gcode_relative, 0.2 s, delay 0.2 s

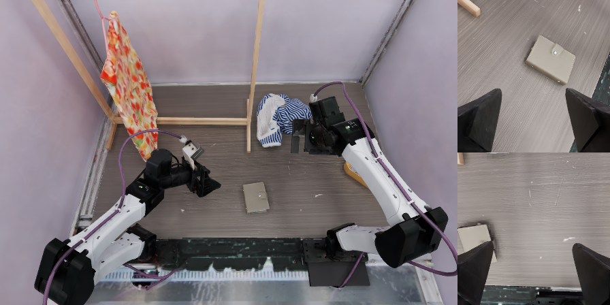R 274 -218 209, 52 4 -85, -2 -100 -6, 87. L 206 88 155, 40 -84 -36, -78 -52 34, 71. Camera -169 20 968, 50 1 -87, -1 -100 -2

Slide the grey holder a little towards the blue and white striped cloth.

T1 G91 G1 X-6.8 Y18.8 Z-13.7 A-0.5 B4.0 C1.0 S87.4
T2 G91 G1 X3.5 Y-1.9 Z-13.3 A1.5 B-2.7 C-3.3 S70.4
